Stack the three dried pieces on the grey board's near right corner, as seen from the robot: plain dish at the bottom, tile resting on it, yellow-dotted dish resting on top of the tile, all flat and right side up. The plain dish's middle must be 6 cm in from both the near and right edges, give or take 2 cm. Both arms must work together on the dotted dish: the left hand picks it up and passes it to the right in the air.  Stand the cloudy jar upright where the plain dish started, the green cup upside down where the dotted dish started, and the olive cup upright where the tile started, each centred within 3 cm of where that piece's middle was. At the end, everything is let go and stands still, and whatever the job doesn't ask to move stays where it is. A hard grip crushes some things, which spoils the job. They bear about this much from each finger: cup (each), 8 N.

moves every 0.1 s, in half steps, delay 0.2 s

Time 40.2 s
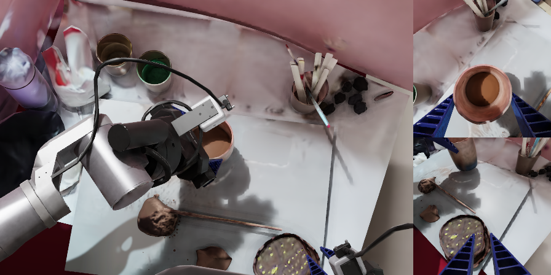C576 R549792271456562565585507552026e608697191 L506787317550581531552501415084e423716256

L502518496
L500518496
L500516496
L498516496
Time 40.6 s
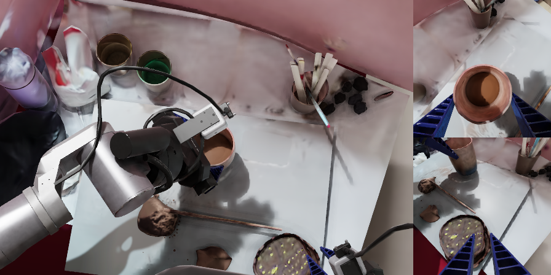C576 R549792271456562565585507552026e608697191 L506790315550581531552500415084e423717254

L498516496
L500510496
L500506496
hold
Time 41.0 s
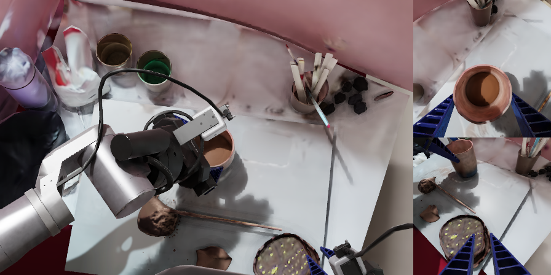C576 R549792271456562565585507552026e608697191 L506792315550581531552500415083e424717254

hold
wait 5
L500500500500500500514
L500498500500500500513
L500498500500500500511
